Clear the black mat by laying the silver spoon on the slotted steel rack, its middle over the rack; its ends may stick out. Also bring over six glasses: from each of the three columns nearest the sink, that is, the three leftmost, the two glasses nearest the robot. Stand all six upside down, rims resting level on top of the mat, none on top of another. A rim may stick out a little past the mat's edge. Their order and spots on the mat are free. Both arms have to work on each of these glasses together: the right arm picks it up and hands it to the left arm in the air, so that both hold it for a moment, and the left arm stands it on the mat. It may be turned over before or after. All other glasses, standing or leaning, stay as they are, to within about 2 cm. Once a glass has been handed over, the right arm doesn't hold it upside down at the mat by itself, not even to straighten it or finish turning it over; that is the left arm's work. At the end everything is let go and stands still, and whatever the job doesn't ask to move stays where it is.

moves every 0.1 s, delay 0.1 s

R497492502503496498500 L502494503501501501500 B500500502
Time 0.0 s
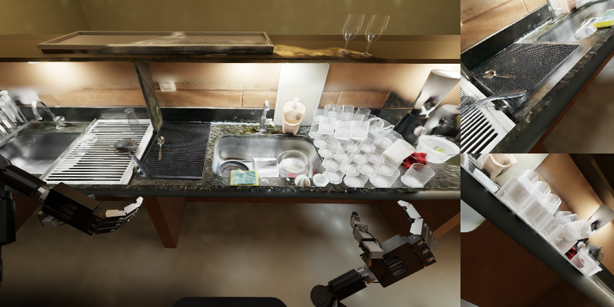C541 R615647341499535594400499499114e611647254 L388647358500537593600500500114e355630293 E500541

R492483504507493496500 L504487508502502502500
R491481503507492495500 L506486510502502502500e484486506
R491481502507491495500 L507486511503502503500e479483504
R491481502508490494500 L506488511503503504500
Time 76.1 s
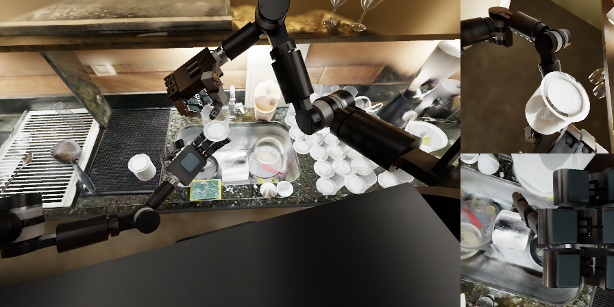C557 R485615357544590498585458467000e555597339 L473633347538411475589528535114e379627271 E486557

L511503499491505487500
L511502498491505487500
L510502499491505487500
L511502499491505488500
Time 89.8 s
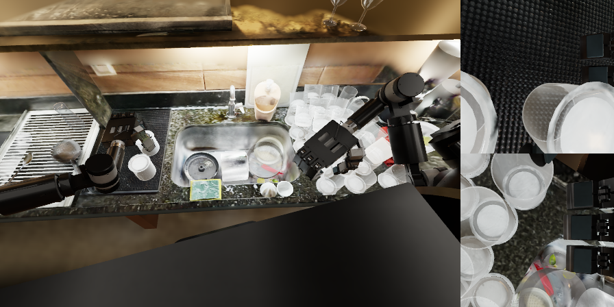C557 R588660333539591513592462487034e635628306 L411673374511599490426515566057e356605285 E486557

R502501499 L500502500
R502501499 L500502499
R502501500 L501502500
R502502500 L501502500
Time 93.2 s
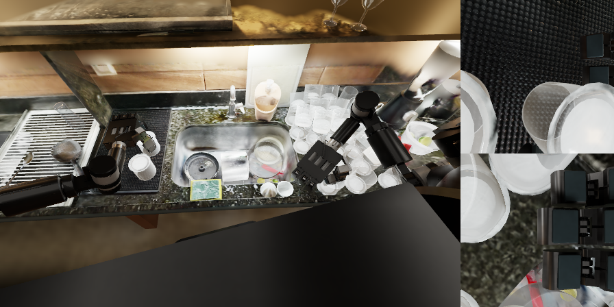C557 R589684333537590521592461503000e633629308 L411675375512599491426515566057e356606285 E486557

R501499503
hold
hold
hold
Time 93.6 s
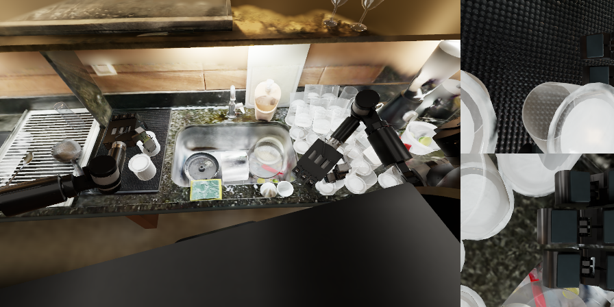C557 R589684334537591521592462502000e633628309 L411675375512599491426515566057e356606285 E486557

hold
R500494499
R499488498
R497481498
R495475497
R487474499
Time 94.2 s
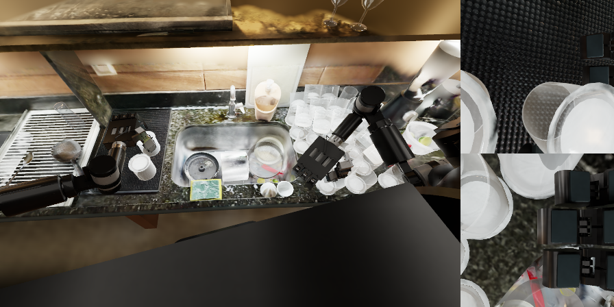C557 R588677333538590520592461502000e633628309 L411675375512599491426515566057e356606285 E486557

R481474502
R470474506501502501500
R462474509500503501500
R459474510500504500500
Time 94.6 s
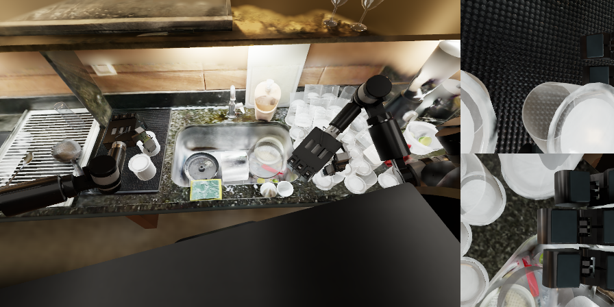C557 R579666334539590519592460500000e628628313 L411675375512599491426515566057e356606285 E486557

R459474511500505500500
R459474511500505501500e477497519
R459474510500505500500e477496519
R460474510500506500500
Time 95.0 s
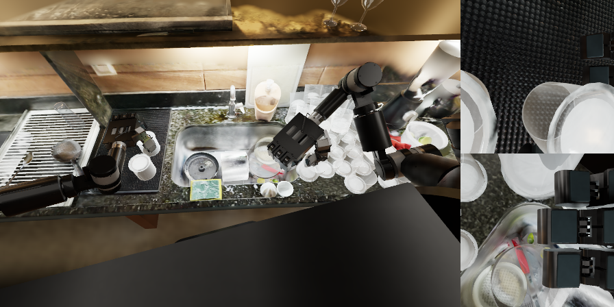C557 R562655339540590515591460494000e617628322 L411675375512599491426515566057e356606285 E486557

R460475510500506500500
R460475510500505500500
R460474510500505500500
R459474510500505500500
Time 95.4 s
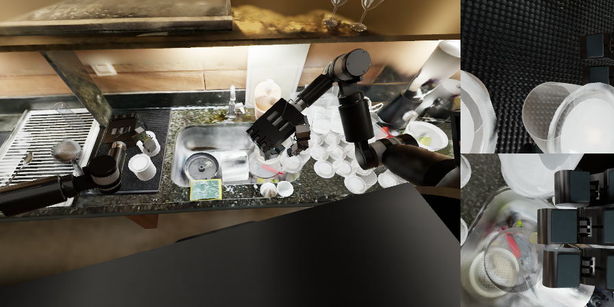C557 R545644343542590511590459486000e604626329 L411675375512599491426515566057e356606285 E486557

R459474510500505500500
R460474509500505500500
R460474510500506500500
R471483507500504500500
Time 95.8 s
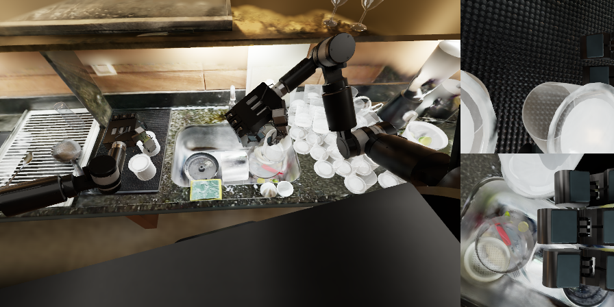C557 R527633347543590507589459479000e590620335 L411675375512599491426515566057e356606285 E486557

R483492504
R488495503499501500500e495495504
R488495503500502500500e496495503
R488497503
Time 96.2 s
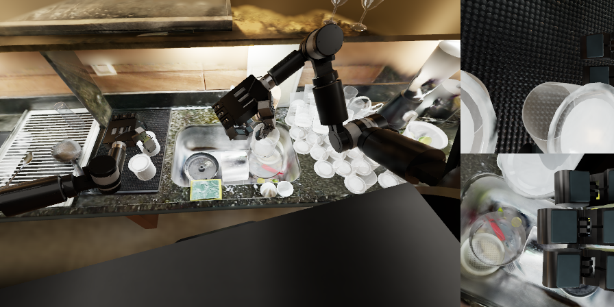C557 R519630349544590505588459476000e584617338 L411675375512599491426515566057e356606285 E486557

R488499502500502500500
R487499502
R487499503499501500500
R488499503499502500500
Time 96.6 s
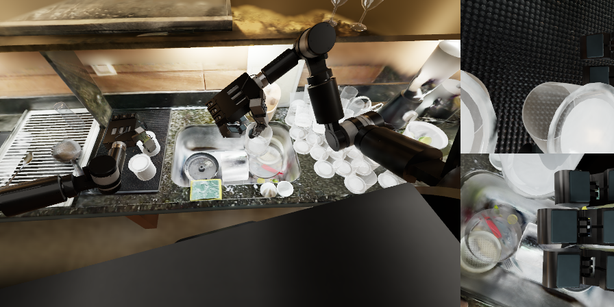C557 R514629350544590504587459474000e581616339 L411675375512599491426515566057e356606285 E486557

R488499503
R487497503500501500500
R487496502500502500500
R475487505500504500500
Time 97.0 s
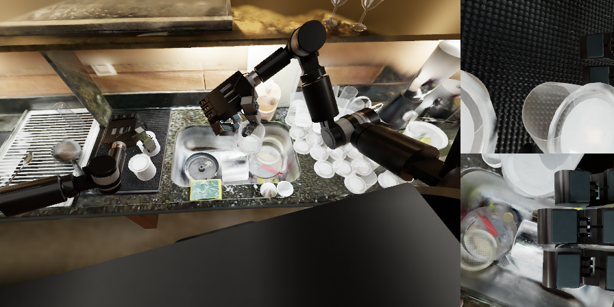C557 R508629352544590502587458473000e577613339 L411675375512599491426515566057e356606285 E486557

R463478509499505500500
R464476508500504500500
R469479507500504500500e472479501
R470480507e472477500
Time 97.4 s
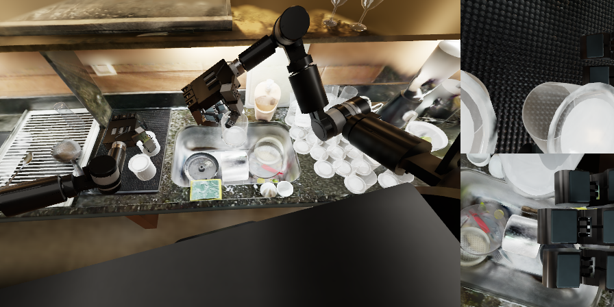C557 R495621355544590499585458467000e568606342 L411675375512599491426515566057e356606285 E486557

R469480506
R483488503
R496496500
hold
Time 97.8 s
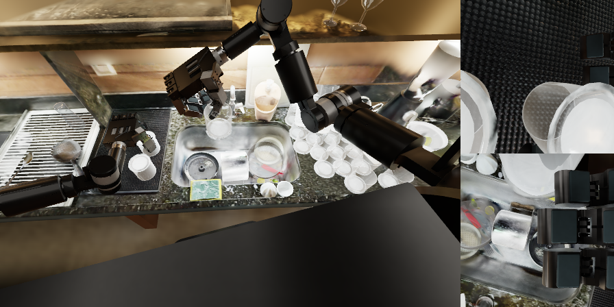C557 R485614357543590498585459466000e559598342 L411675375512599491426515566057e356606285 E486557

hold
hold
hold
L501500499499500500540
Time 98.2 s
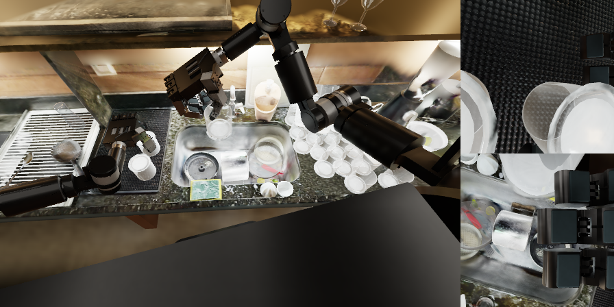C557 R485615357544590498584458466000e559598342 L411675375512599491426515566057e356606285 E486557

L501500499499500500540
L501500499500500499516
L502500498500500500506
L502500499
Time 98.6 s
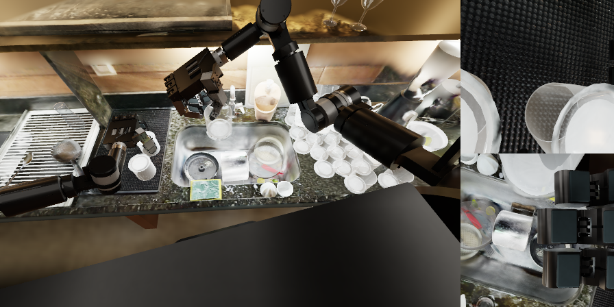C557 R485615357544590498584458466000e559598342 L411676374512599490426515566101e356606285 E486557

L502500499
L501478499
L500456500
L508449499502501492500
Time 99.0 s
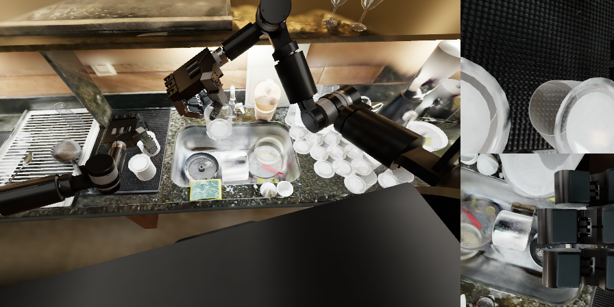C557 R485615357544590498584458466000e559598342 L413670373511599489427515566101e355604285 E486557

L512451496503502485500
L518464494502503483500
L524475492502504483500
L525478491502504483500
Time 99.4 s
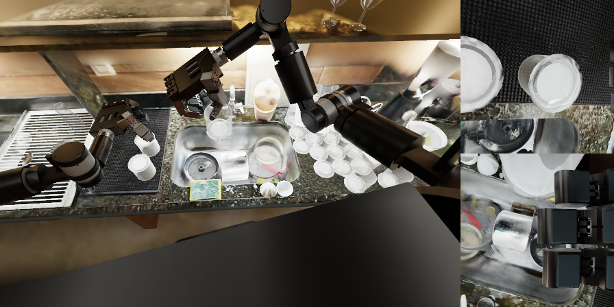C557 R485615357544590498584458466000e559598342 L419652372532594493433528569101e347597284 E486557

L525480490502503483500
L525480490501503483514
L525480490501504483514
L525479491501504483500
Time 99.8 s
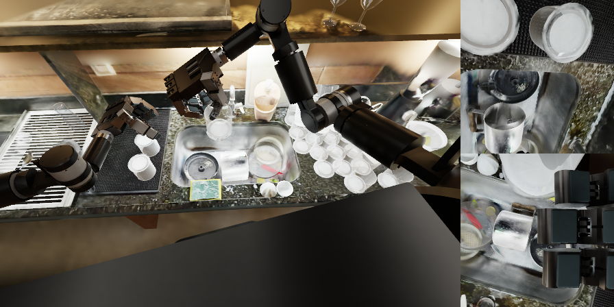C557 R485615357544590498584458466000e559598342 L430642368556583493447542573113e345598282 E486557

L526480490500504483500
L526479490500504483500
L526479490500504482500
L527479490499504482500e505512495
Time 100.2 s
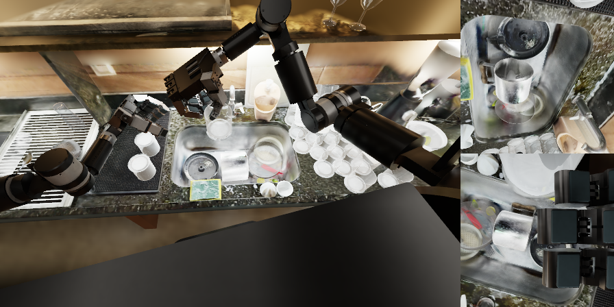C557 R485615357544590498584458466000e559598342 L442633363576564490465554576114e345600280 E486557

L527479490498504483500
L520485492498503484500
L514492495499503486500
L511495496499503489500
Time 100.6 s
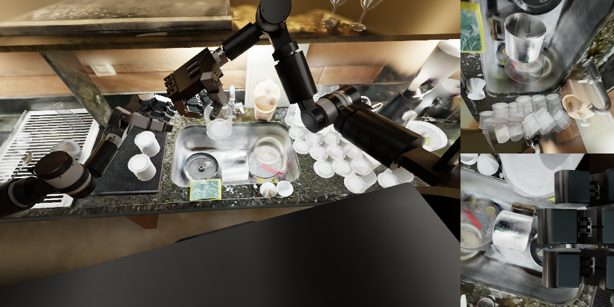C557 R485615357544590498584458466000e559598342 L451625360589542485484562576114e346604278 E486557

L509498496498503488500
L509500496498504485500
L510504496498504484500
L510505496497504484500
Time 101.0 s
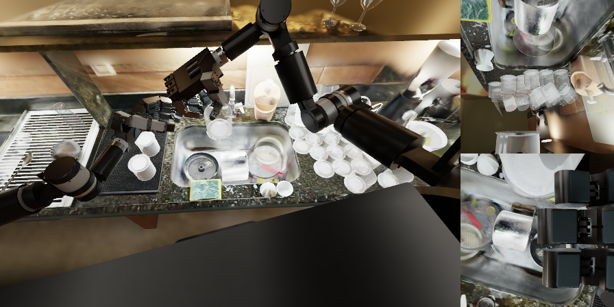C557 R485615357544590498584458466000e559598342 L455624358595521479502566575114e347609275 E486557

L510505496497505484500
L509505496497505484500
L509505496496504484500
L510505496496504484500
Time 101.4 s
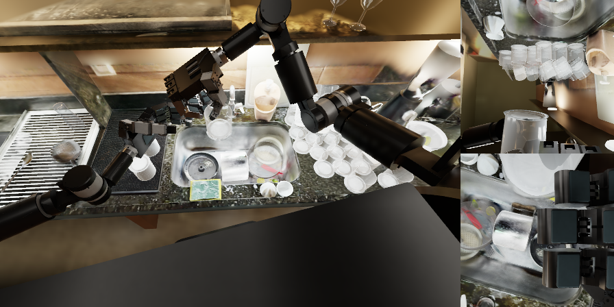C557 R485615357544590498584458466000e559598342 L458626357596495473524566571114e352616270 E486557

L511505496496505485500
L511505496495505485500
L510504496495504484500
L510504496495504485500e524521483
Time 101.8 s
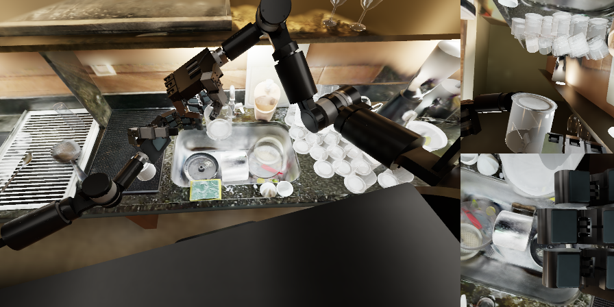C557 R485615357544590498584458466000e559598342 L462628356589468468545562564114e359623266 E486557

L510504496494505485500
L510505496494505485500
L511505496495504486500
L511504496494504485500
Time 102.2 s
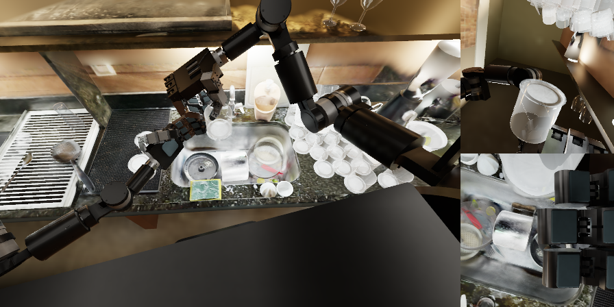C557 R485615357544590498584458466000e559598342 L466629354576445467564554555114e369631260 E486557

L512504495494505486500
L512503496494505487500
L511502497494505486500
L511502497494505486500
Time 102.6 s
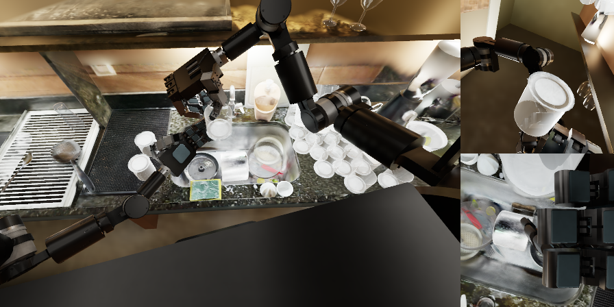C557 R485615357544590498584458466000e559598342 L470632353558425470579543544114e377633260 E486557

L511503496493505487500
L511502497492504486500
L510502497492504486500
L510502496492505487500
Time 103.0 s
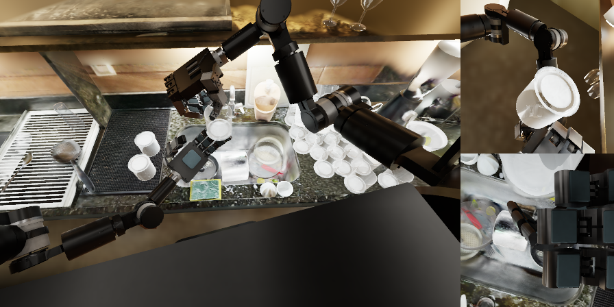C557 R485615357544590498584458466000e559598342 L474634351538410477590529534114e383632264 E486557

L511502496492505487500
L510502497492505487500
L510501497491505487500
L510500497491505488500
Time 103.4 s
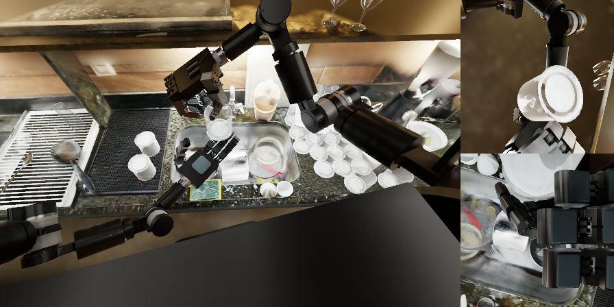C557 R485615357544590498584458466000e559598342 L478636350516402488596513523114e389631266 E486557

L507499498495502493500
L506498498495502493500
L506498498493504490500
L506497498494503493500
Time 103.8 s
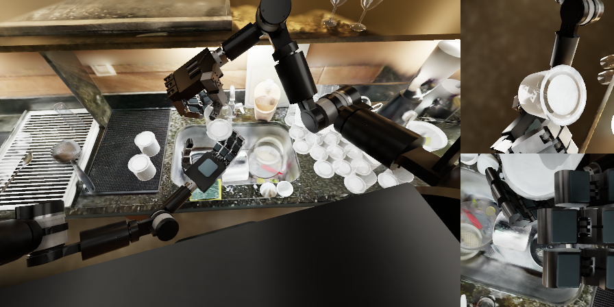C557 R485615357544590498584458466000e559598342 L480636349502400498598501518114e392631267 E486557

L514491496494502494500
L522485493493503492500
L514490495496502495500
L503497500
